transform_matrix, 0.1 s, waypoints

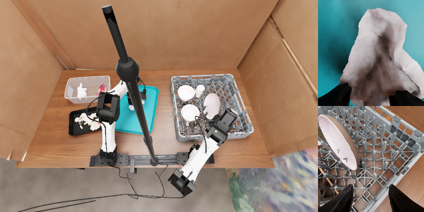R 159 -395 240, 52 -49 -70, -68 -73 0, 40. L 397 133 63, 2 0 -100, -99 -16 -2, 44. Camera -158 -20 1018, 48 -3 -88, -3 -100 1
right matrix: 0.515 -0.680 0.522 0.159 -0.475 -0.733 -0.487 -0.395 0.713 0.003 -0.701 0.240; gripper: 0.040
left matrix: 0.163 -0.986 0.021 0.397 -0.987 -0.163 -0.001 0.133 0.005 -0.021 -1.000 0.063; gripper: 0.044

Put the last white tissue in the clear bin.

right matrix: 0.523 -0.675 0.521 0.158 -0.472 -0.738 -0.481 -0.395 0.710 0.005 -0.705 0.240
left matrix: 0.157 -0.985 0.068 0.407 -0.987 -0.158 -0.020 0.133 0.030 -0.064 -0.997 0.082; gripper: 0.000
